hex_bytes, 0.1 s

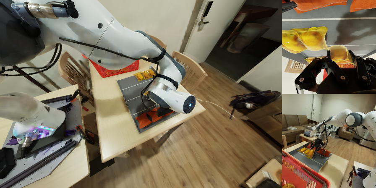R 74 505 381, -29 69 66, -92 -1 -40, 52. Camera 575, 0 80 61, 100 1 0

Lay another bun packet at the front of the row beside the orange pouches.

8017F97D3800800800689
